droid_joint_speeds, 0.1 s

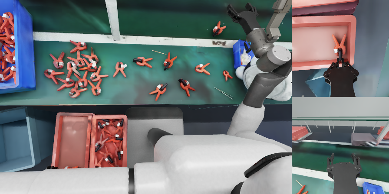R joints 12 9 3 -116 7 52 9, 570 -232 226, 95 14 -27, 14 -99 0, 72. L joints -7 89 123 -70 9 -26 28, -133 576 -141, -2 -17 -98, -100 10 0, 10. Camera 150 195 718, 13 -10 -99, -2 -99 10

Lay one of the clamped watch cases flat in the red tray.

[0.00, 0.00, 0.00, 0.00, 0.00, 0.00, 0.00, 0.00, 0.01, -0.03, 0.00, 0.01, -0.01, 0.00, 0.00, 1.00]
